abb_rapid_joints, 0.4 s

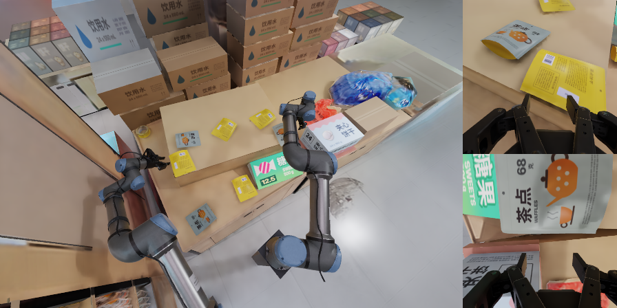R joints -137 -167 -20 -82 89 -121, 513 -1040 250, -1 -4 -100, 95 -30 0, 69. L joints -93 -166 -34 -63 45 79, 883 -92 255, 4 -71 -70, -100 -7 1, 56. Camera 118 -54 1376, 40 -32 -86, -64 -77 0
T_ROB_R: MoveAbsJ [-137.3,-166.6,-20.5,-82.0,88.7,-120.7], vmax, fine, tool0;
T_ROB_R: g_MoveTo 69.4;
T_ROB_L: MoveAbsJ [-92.8,-165.7,-34.3,-63.2,45.1,78.8], vmax, fine, tool0;
T_ROB_L: g_MoveTo 55.8;

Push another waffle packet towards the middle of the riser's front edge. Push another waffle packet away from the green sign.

T_ROB_R: MoveAbsJ [-136.7,-168.4,-23.7,-74.8,88.5,-120.7], vmax, fine, tool0;
T_ROB_R: g_MoveTo 69.1;
T_ROB_L: MoveAbsJ [-93.2,-169.0,-34.3,-59.4,45.1,78.2], vmax, fine, tool0;
T_ROB_L: g_MoveTo 55.1;
